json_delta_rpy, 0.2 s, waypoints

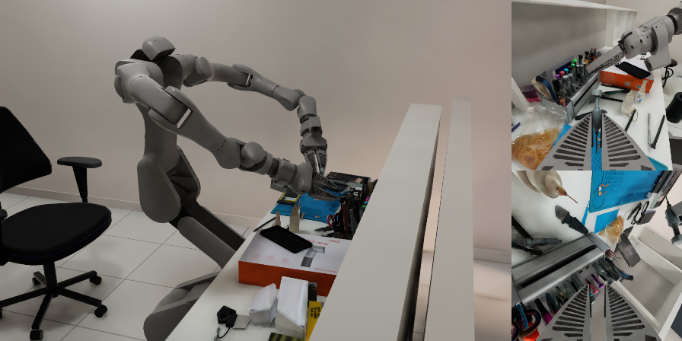R 630 5 157, 72 52 -46, -14 76 63, 24. L 535 170 159, 36 -77 -53, -90 -43 0, 13. Camera 964 -1665 852, -32 88 -34, 94 34 0

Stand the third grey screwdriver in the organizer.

{"right": {"position": {"x": -6.8, "y": -4.6, "z": -10.0}, "rotation": {"roll": 2.6, "pitch": 7.2, "yaw": -5.8}, "grip": 0.21}, "left": {"position": {"x": 0.6, "y": -0.1, "z": -0.4}, "rotation": {"roll": -0.1, "pitch": 0.0, "yaw": 0.0}, "grip": 0.00}}
